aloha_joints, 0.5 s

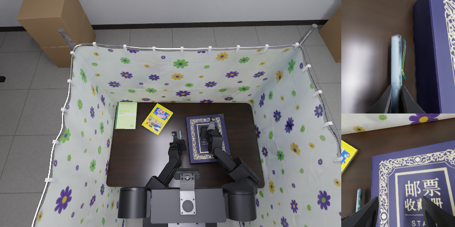R joints -17 26 37 -120 -23 -49 73, 411 -153 169, 64 16 -75, 0 -98 -21, 52. L joints 0 2 -36 100 15 40 -50, 367 -6 40, 62 -25 -74, 4 -94 35, 11. Camera 26 51 1289, 40 1 -92, -1 -100 -1
[-0.008, 0.043, -0.636, 1.745, 0.267, 0.690, -0.870, 0.11, -0.290, 0.446, 0.652, -2.093, -0.399, -0.863, 1.283, 0.52]

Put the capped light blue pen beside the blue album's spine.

[-0.016, 0.041, -0.628, 1.668, 0.324, 0.650, -0.767, 0.00, -0.290, 0.446, 0.652, -2.093, -0.399, -0.863, 1.283, 0.52]
